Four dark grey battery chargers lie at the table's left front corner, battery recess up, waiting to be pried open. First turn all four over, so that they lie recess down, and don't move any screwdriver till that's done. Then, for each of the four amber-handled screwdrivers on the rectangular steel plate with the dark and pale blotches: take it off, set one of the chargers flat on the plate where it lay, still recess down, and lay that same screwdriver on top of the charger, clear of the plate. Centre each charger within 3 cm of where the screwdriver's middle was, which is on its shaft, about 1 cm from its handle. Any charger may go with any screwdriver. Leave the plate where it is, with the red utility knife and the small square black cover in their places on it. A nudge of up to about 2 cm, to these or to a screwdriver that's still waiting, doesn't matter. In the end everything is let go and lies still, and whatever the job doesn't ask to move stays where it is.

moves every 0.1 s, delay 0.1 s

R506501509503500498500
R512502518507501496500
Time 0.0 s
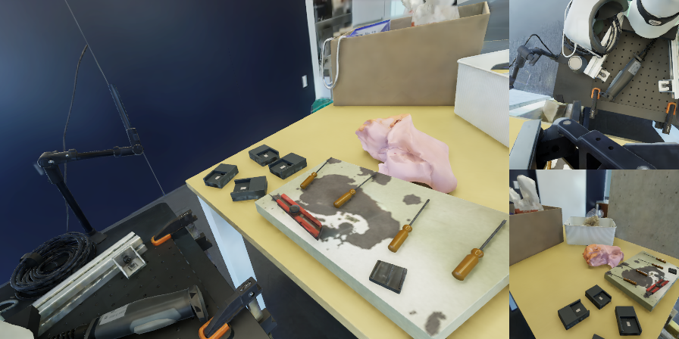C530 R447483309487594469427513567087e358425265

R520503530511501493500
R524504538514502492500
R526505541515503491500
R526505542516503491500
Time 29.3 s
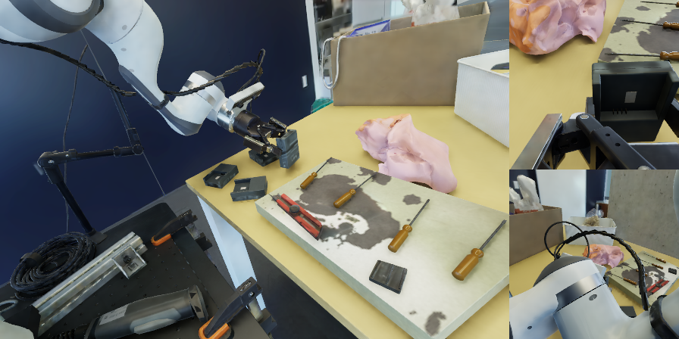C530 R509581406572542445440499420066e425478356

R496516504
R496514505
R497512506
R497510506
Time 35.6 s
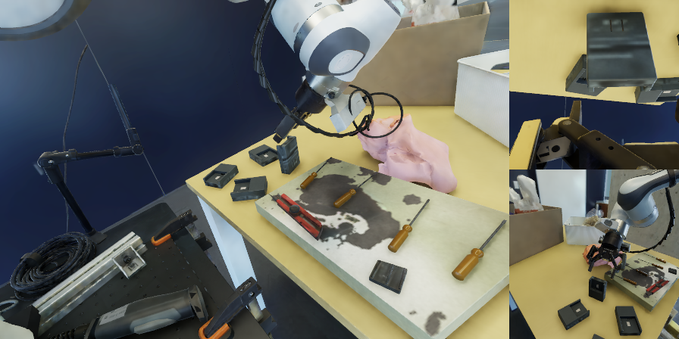C530 R505572408445572541440500420087e465475302

R502500501501499503500
R501501500501499503500
R502502501
R502503501
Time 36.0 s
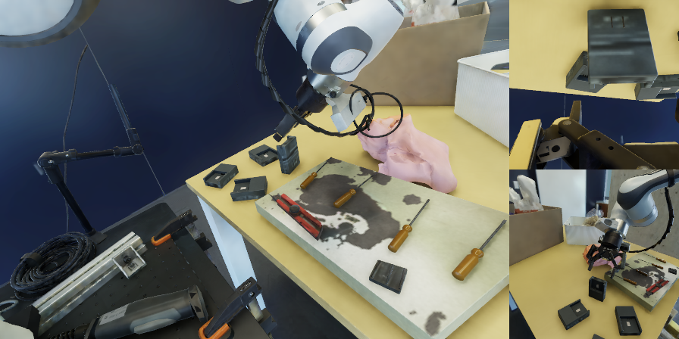C530 R505571408443571542440499420087e466477302

R501503501
R501502500
hold
hold
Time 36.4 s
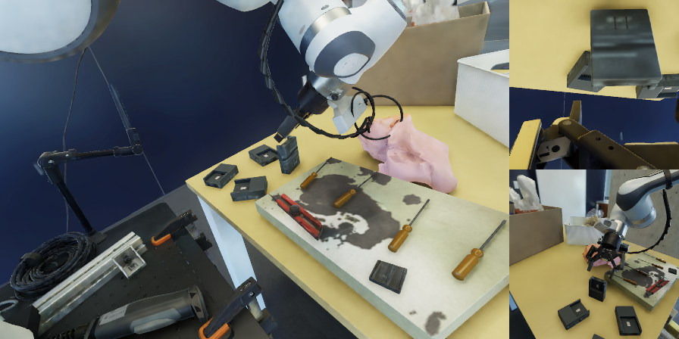C530 R506572409442570542440499420087e466478303

hold
R500500498
R499500498
R499500498
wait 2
R500507499500499499500
R501516500
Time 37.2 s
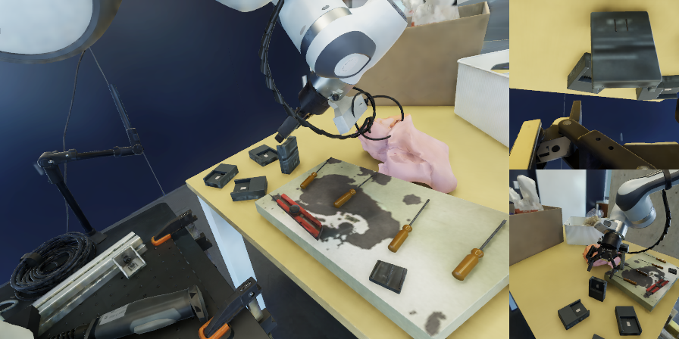C530 R506573408443570542440499420087e466479304

R501523500
R502526502
R503526504
R504521506
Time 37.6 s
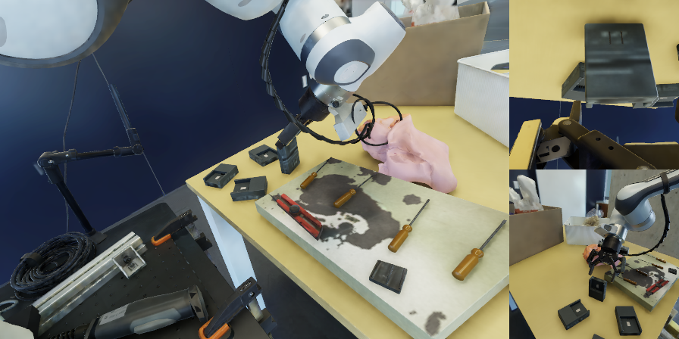C530 R505578407442571540442498419087e466480304

R505518507
R506516507
R506516507
R506516506
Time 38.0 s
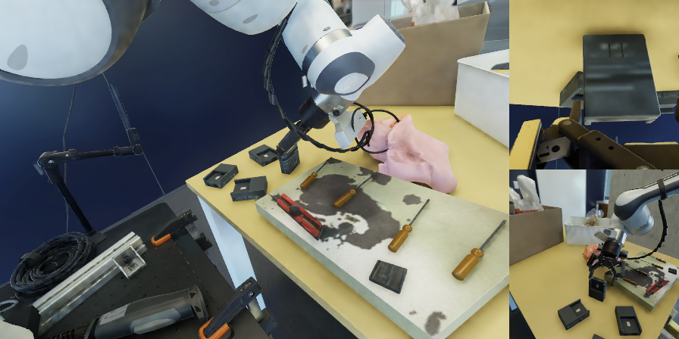C530 R505581407441570540442498418087e466483305

R506514506
R506515506
R506516507
R506514507
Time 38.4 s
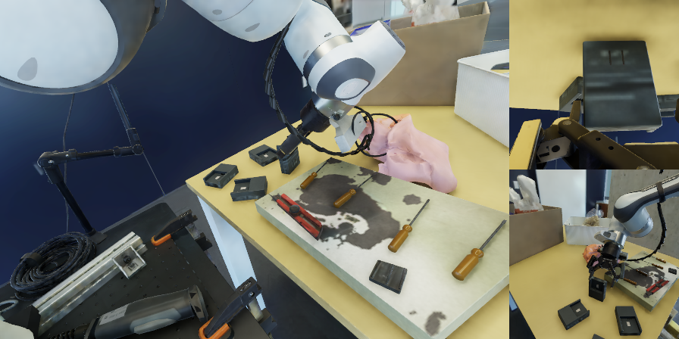C530 R505583407441570540442498418087e467484306

R506512507
R506510506
R506509506
R504508505
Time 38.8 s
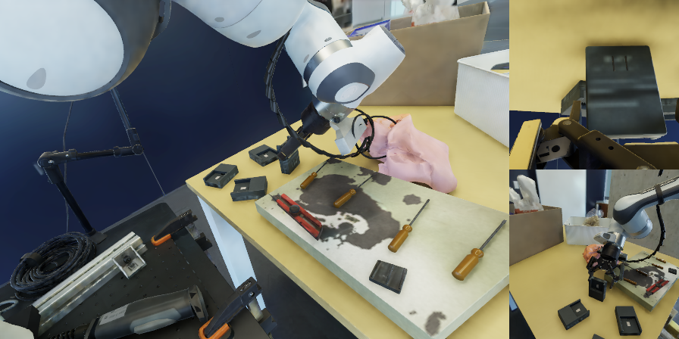C530 R506585408442570541441499419087e467485306

R503505503
R501502502
hold
R500498501
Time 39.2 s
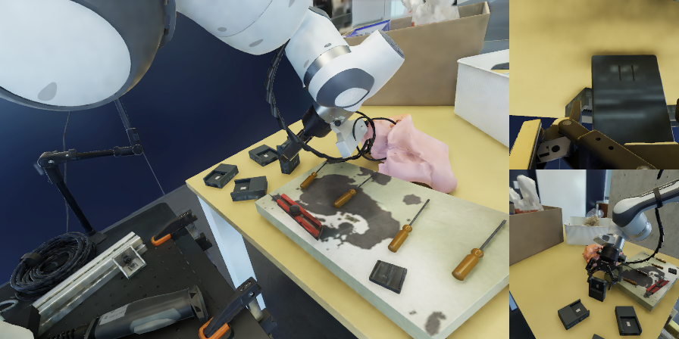C530 R506587408443571541441500419087e467487307

R500498500
R499498500
hold
hold
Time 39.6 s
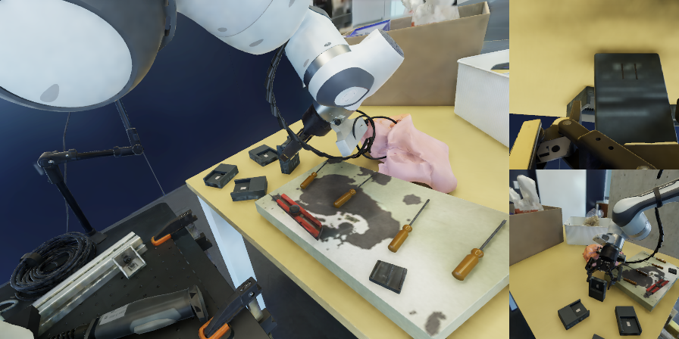C530 R507586409443571542441500419087e467487307

hold
R499500498
R499500498
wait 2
R498499499
R498500500499499501460
R498500499499499501460
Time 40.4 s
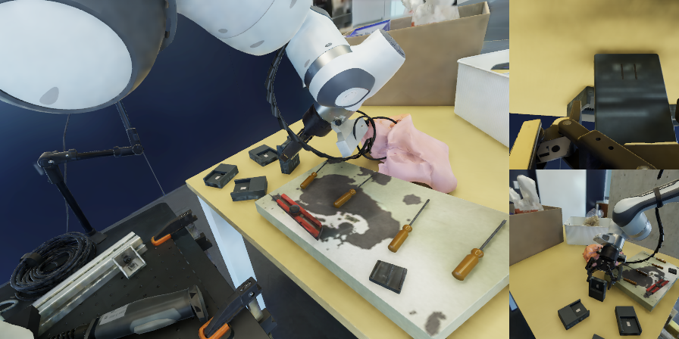C530 R507586409443571542441500419085e467487306

R498500499499499501460
R499499499499499501460
R499499499499499500460
R500498500499500500460
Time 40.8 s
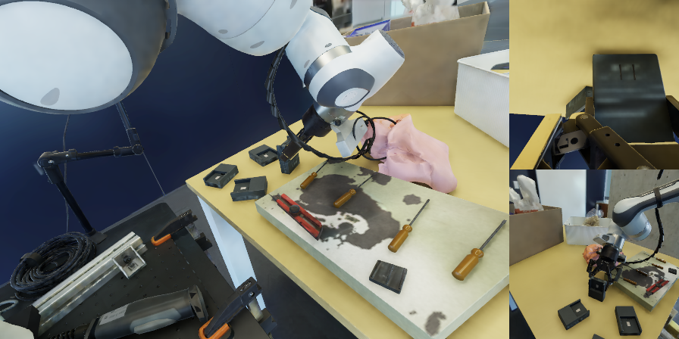C530 R506587409443571542441500419066e467487306

R500487500499501501460
R500477499
R501475498495505503490
R502476495492509505490
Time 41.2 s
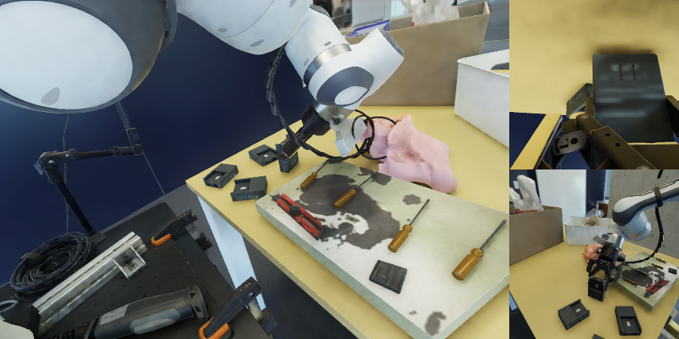C530 R506584409442570542440498420066e467486306

R501482495480525514490
R499487495469539523490
R498492494460548529490
R498495495456552531490
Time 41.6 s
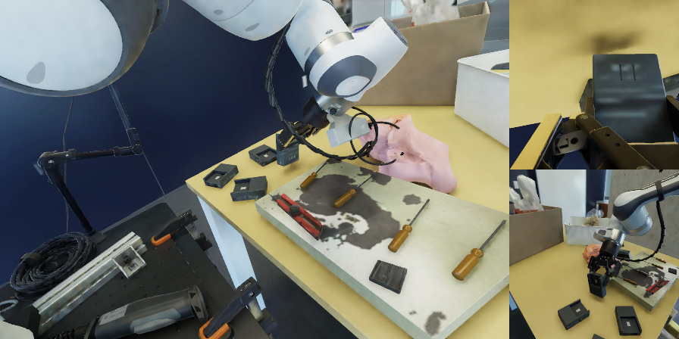C530 R507581409442569543422467448066e466484307

R498494496454554532490
R499493497453554532490
R499492496453555532490
R500492496453555532490
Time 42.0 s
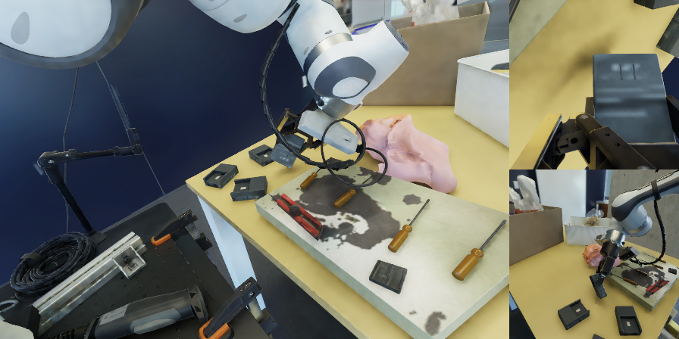C530 R506582409442569543430431517066e464481311

R499492495453555532490
R499492495453556532490
R498492495453556532490
R498491495453556533490
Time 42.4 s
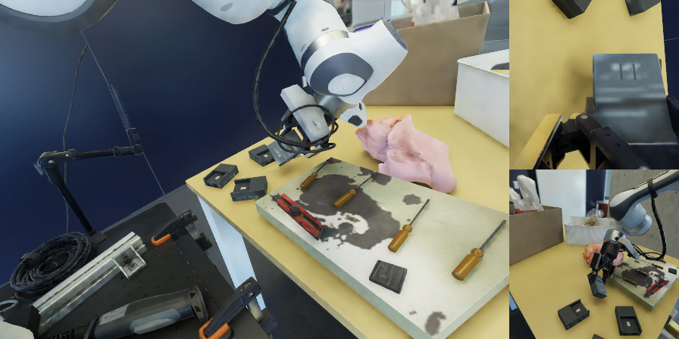C530 R507582409442570543482438577066e462478315

R498491495453556533490
R497491495453556533490
R497502495464543525490
R497512495476530517490
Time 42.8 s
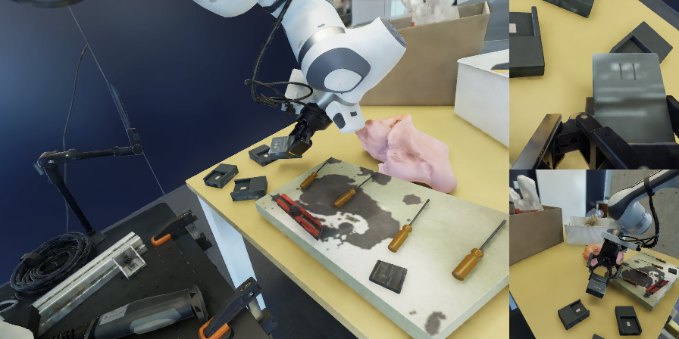C530 R507582409443570542538477590066e460476319

R497511495487517509490
R499515496492511506490
R501517498495508503490
R502518500497507502490
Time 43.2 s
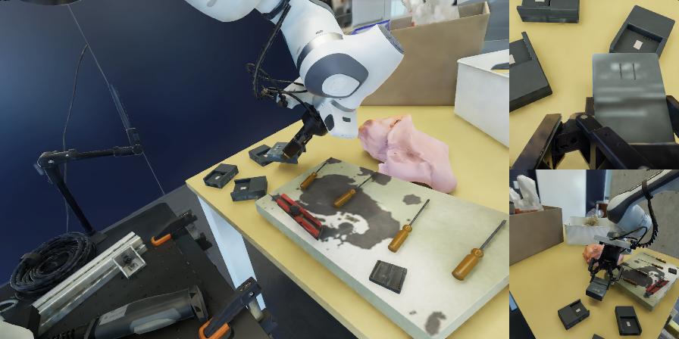C530 R506586407442571540555498583066e459477321

R502514503498505501490
R504513504499505500490
R505511506499504499490
R506511506500504499490
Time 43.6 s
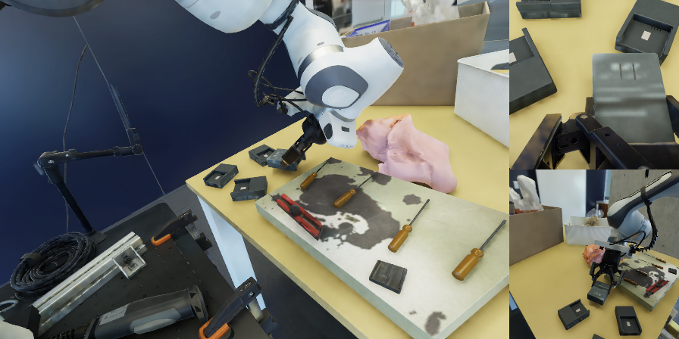C530 R505590406441570540557501582066e460479321

R507511506500503499490
R507509506500503499490
R507509506500503499490
R507510506500503498490
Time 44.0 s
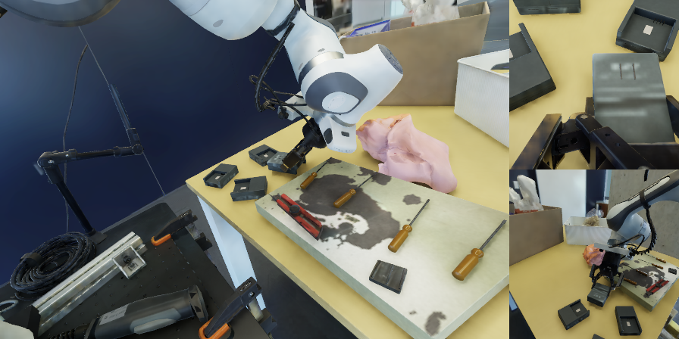C530 R505593406441570540557501582066e460481321

R507508506500503498490
R507506506500503498490
R506503506500503498490
R507502506500503498490
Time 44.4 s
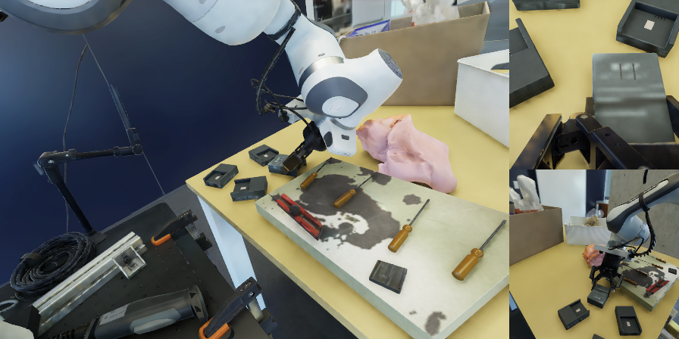C530 R505594406441570540558501582066e460482322

R507501506500503498490
R505501505
R503501503
R501501502
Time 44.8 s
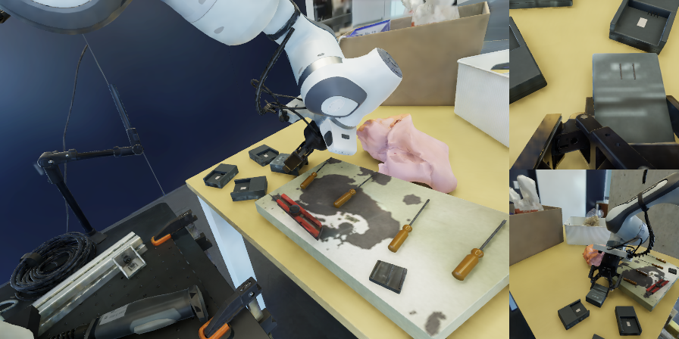C530 R506594407443571542559500580066e460482322

hold
hold
hold
R500500499501500501521
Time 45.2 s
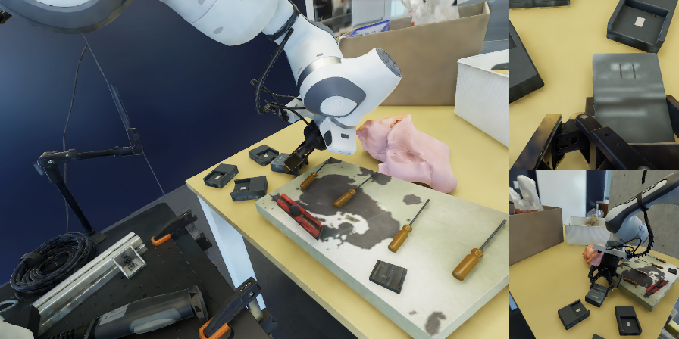C530 R507594407444571542560500580066e460482323

R500499500501500501521
R500499500501499501521
R500498499500499500514
R498487500500500501505
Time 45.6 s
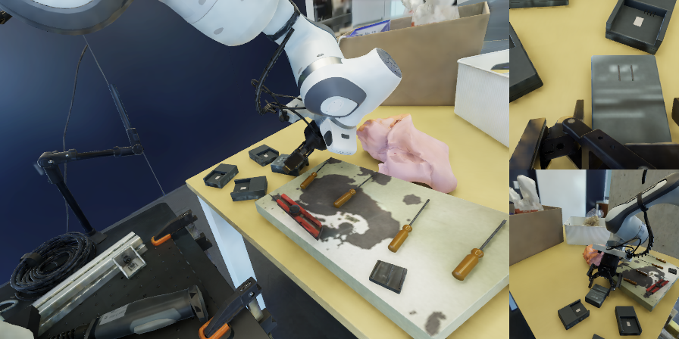C530 R507594408444571542560500580087e460482323

R496476501
R488471511500506501500
R479468520500510501500
R469474527499515501500
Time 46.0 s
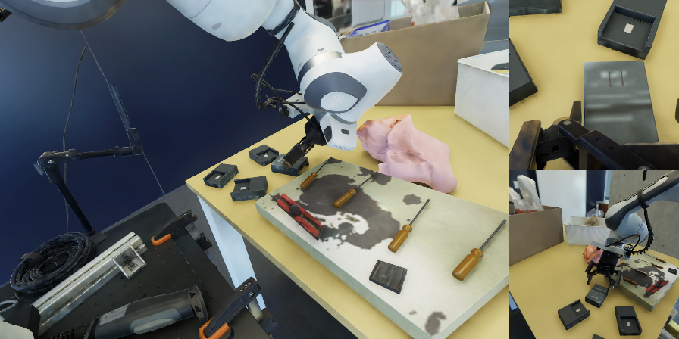C530 R507590412446570546564499577087e459479323

R462481530498517500500
R459488528497518500500
R460492524497517500500
R467494513497512500500
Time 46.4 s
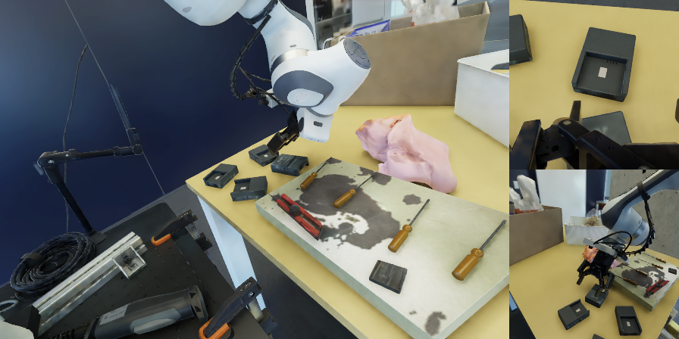C530 R500586425455569556577499563087e455471325

R473495508497510500500
R478494505498510500500
R481494505498509499500
R482494504498507499500
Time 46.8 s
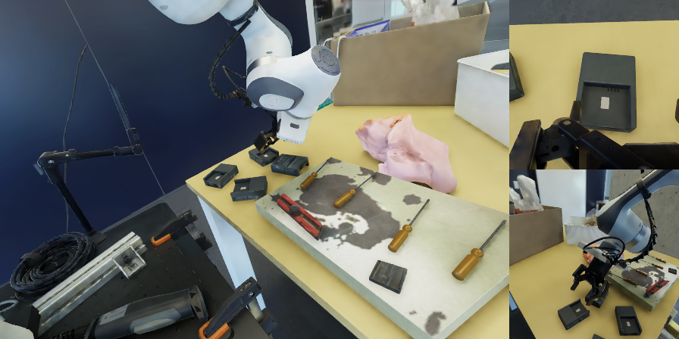C530 R495587430461570560584500555087e452467327

R482494503498506499500
R484495502499505499500
R486497501499504500500
R487498500499503500500
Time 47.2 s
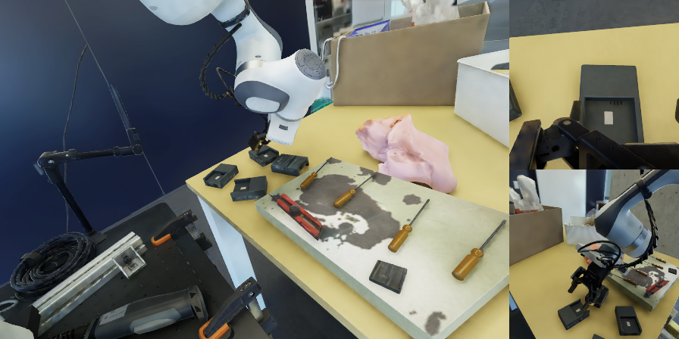C530 R492588432465570562587500549087e451466328

R488499500499503499500
R489499500
R490498499
R491497498
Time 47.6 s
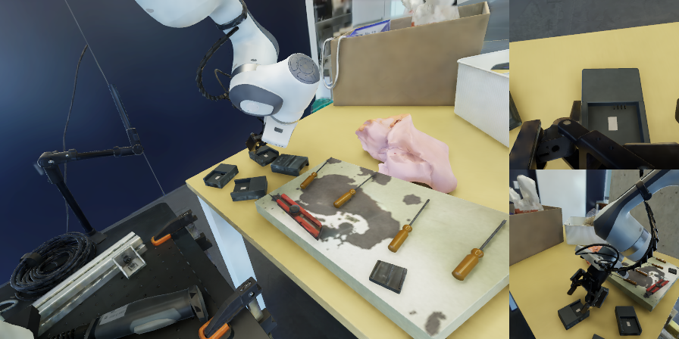C530 R491589433466570563588500547087e450466328

R493496497
R493495497
R494495497
R495494497
